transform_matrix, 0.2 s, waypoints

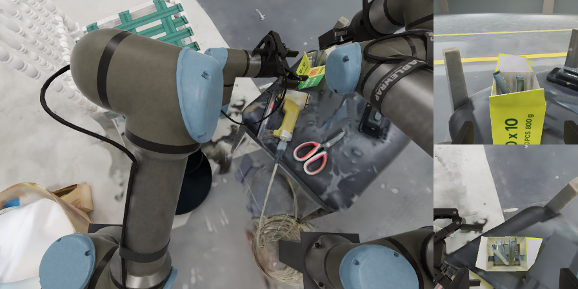R 562 -294 212, 41 11 -91, 25 -97 0, 87. L 572 -237 99, 24 -91 -34, -97 -26 0, 88. Camera 76 3 759, 33 3 -95, 4 -100 -2
right matrix: 0.877 0.254 0.409 0.562 0.230 -0.967 0.109 -0.294 0.423 -0.001 -0.906 0.212; gripper: 0.087
left matrix: 0.090 -0.967 0.239 0.572 -0.330 -0.255 -0.909 -0.237 0.939 0.003 -0.343 0.099; gripper: 0.088

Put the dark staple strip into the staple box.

right matrix: 0.907 0.254 0.336 0.559 0.238 -0.967 0.089 -0.294 0.348 0.000 -0.938 0.227; gripper: 0.088
left matrix: 0.090 -0.966 0.240 0.570 -0.330 -0.257 -0.908 -0.227 0.940 0.003 -0.342 0.109; gripper: 0.087
